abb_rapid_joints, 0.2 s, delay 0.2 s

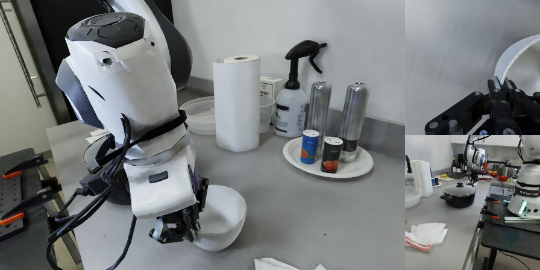R joints -22 34 -24 -122 51 152 -16, 398 -409 66, 19 6 -98, 93 31 20, 7. Camera 262 -668 396, 50 74 -44, 80 -59 -9
MoveAbsJ [-22.5,34.2,-23.5,-121.8,51.1,151.7,-16.2], vmax, fine, tool0;
g_MoveTo 6.6;

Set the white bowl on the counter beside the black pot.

MoveAbsJ [-23.6,34.2,-22.4,-121.8,51.1,151.8,-16.6], vmax, fine, tool0;
g_MoveTo 0.0;
